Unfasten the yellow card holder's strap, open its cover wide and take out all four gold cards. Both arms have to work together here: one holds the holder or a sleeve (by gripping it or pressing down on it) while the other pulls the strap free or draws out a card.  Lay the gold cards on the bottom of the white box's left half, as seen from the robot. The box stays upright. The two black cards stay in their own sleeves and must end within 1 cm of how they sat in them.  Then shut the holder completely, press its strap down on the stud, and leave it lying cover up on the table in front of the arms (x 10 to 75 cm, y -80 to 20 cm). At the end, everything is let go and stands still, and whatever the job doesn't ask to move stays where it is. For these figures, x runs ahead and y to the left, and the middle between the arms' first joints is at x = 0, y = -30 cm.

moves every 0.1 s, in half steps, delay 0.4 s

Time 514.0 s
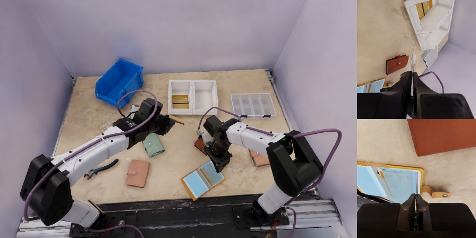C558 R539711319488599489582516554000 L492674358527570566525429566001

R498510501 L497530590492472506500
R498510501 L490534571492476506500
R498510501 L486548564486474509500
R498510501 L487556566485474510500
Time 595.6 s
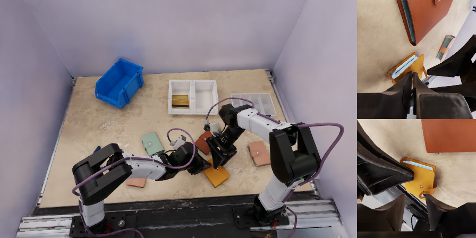C558 R538702322459586470573551546040 L531708325562567542554425539000

R487518495 L496508497
R487518495 L496508497
R488518499 L496508495
R496522511505504496500 L496508495
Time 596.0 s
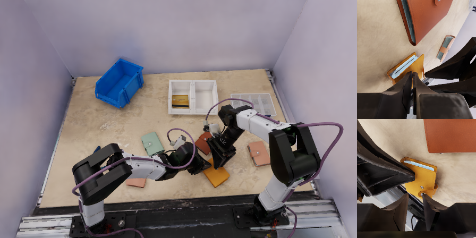C558 R537703321459586469572552547027 L531708325562567542554425539000

R501524520507504497500 L496508497
R500528524509504496500 L496508495
R502526523509502496500 L496508495
R502524523509502496500 L496508497
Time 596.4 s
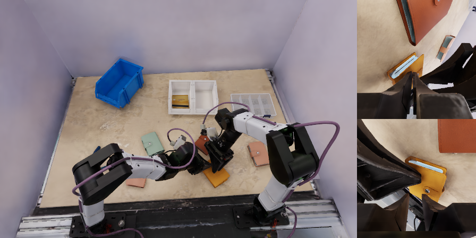C558 R535704317459584466571554546025 L531708325562566542554425539000

R502522523509502496500 L496508497
R503522521509502496500 L496508497
R503520521506502495500 L496508497
R503520521506502495500 L496508497
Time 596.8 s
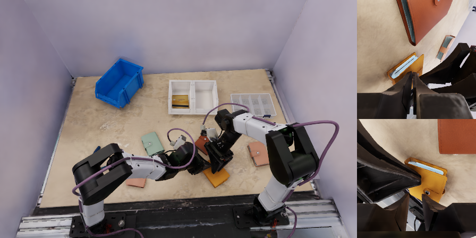C558 R535705317458584466571554545025 L531708325562566542554425539000

R503516521506502495500 L496508497
R504514518506502495500 L496508495
R504514518506500495500 L496506497
R505512515506500495500 L495506498
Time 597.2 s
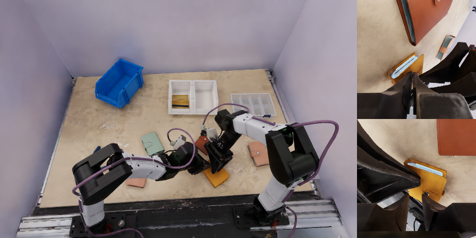C558 R534706317458584467571554545025 L531708325562566542554425539000

R505510515506500495500 L495506498
R504510513507498497500 L495506498
R504510513506498499500 L496504497
R504508513506498499500 L496504500
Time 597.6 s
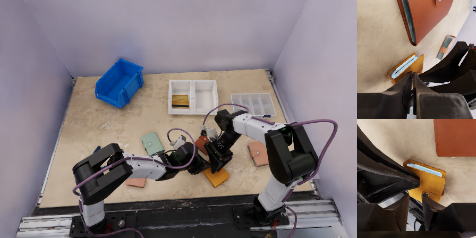C558 R534706317458584467572553544024 L531709325562567542554425539000

R504508513506498499500 L497502499
R504508513506498499500 L496502500
R504508513506498499500 L497504499
R504508513506498499500 L496504500
R504510513505498497500 L497502499
R504510513505498497500 L496502500
R504508513506498499500 L496502500
R504508513508498498500 L496502500
R504508513508498498500 L497504499
R504500513508498498500 L497504499
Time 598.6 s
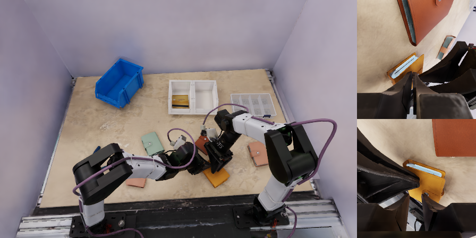C558 R534706317458584466573553543024 L531709325561567542554426539000

R504492513508498498500 L497502499
R504486513508498498500 L496502500
R505478515508498498500 L497502499
R505478515508498498500 L496504500
R503480516509498500500 L496504500
R505482511507498501500 L496504500
R503482507 L495504498
R503482505 L496504497
R503482505 L496504497
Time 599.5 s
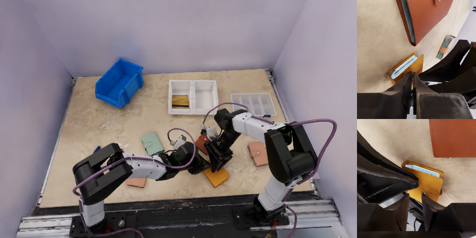C558 R535706319459585468573552544024 L531708325562567542554425539000

R502482504 L496504500
R501482502 L496504500
R502486499 L496504500
R503490496 L495504498
R502496495 L495504498
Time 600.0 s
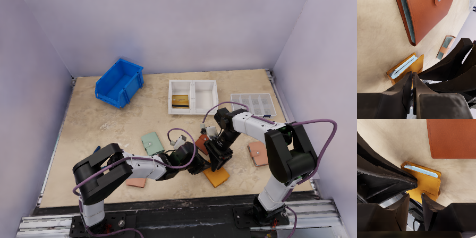C558 R535706320460586469573551545024 L531708325562567542554425539000

R502498495 L496504500
L495504498
L495504498
L495504498
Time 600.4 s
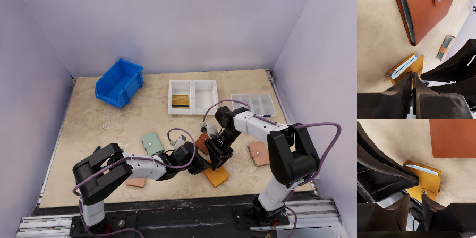C558 R535704320459586470572550547024 L531708325562567542554425539000

L495504498
R504482503 L492484497
R510462506 L489462496
R524436517500500500510 L483434488498500505514
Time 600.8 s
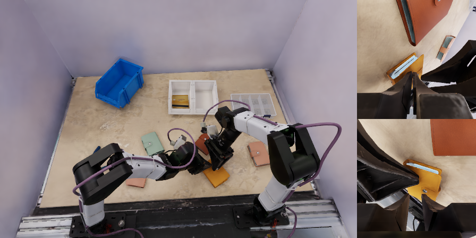C558 R535704320460586469573551547024 L531708325562567542554425539000

R536418525500500500510 L477408480497500508513
R555410527497498499523 L476384474496500506530
R567408524494496496517 L482370476497502504520
R554438505491494495512 L501366484503502492532
R532470489488494494500 L513372489507502486520
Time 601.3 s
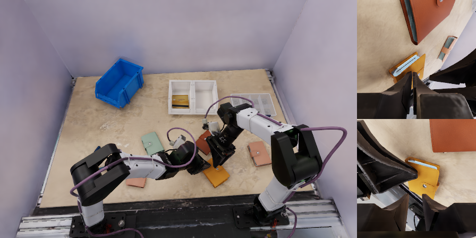C558 R537698322458586471573551547030 L529708324558571541557429541006

R515500475486494493500 L517390494507502481514
R507508477487494495500 L521402497507502481500
R505510487491496495500 L528400502509500478500
R502512490492496497500 L533394504511500472500
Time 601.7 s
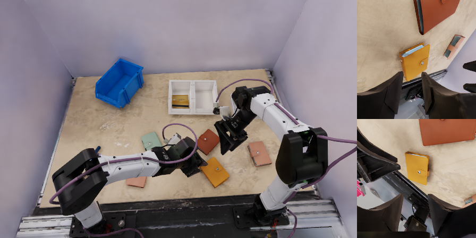C558 R544684330457587476573550547049 L522700320548580536566440546042

R501512493492496497500 L534388506513500472500
R499512494495498498500 L535386508512500470500
R500510496 L539390512514500469500
R499506498 L542398513514500469500
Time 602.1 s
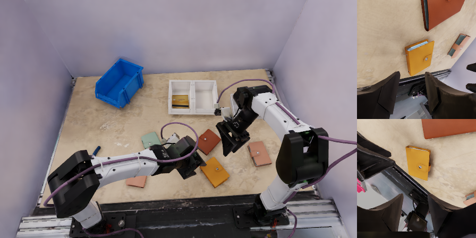C558 R546683328458586472573550547049 L519699317543584533569446547049

R499504498 L542404513514500469500
L542406513515500466500
L543406515515500466500
L543406515515500466500
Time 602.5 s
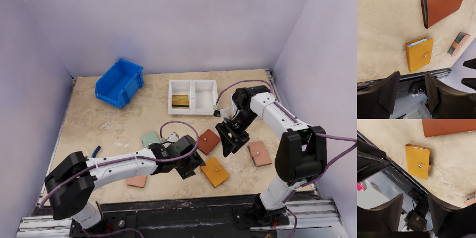C558 R546684327459586470572551547049 L518696316542585532570447547049

L542410513515500466500
L537426513513502472500
L529454510508502480500
L519484507504502489500
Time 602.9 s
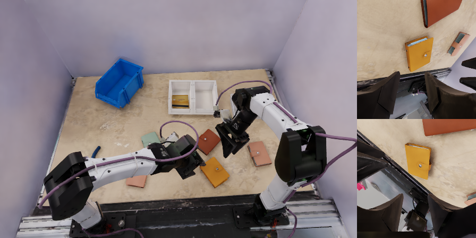C558 R546684327459586469573551546049 L518694316543584533570446547049

L510500502
L502508499
L499512498
L496514497
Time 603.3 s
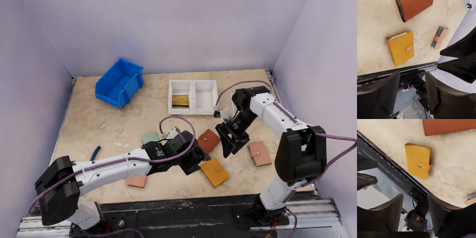C558 R546684327459586469573551546049 L523684318552576538562435544049

L495516498
L495516498
L495516498
L495516498
